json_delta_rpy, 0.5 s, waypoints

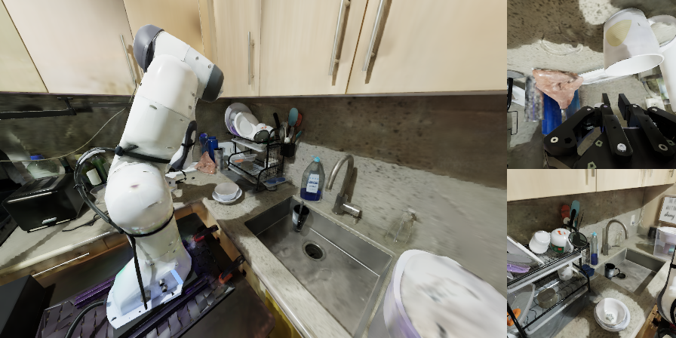R 190 540 165, 42 74 -52, -83 55 12, 20. Camera -9 -413 561, 62 66 -42, 73 -68 1

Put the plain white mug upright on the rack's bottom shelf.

{"arm": {"position": {"x": 14.9, "y": 29.6, "z": -45.8}, "rotation": {"roll": -0.4, "pitch": 0.4, "yaw": 0.0}, "grip": 0.35}}
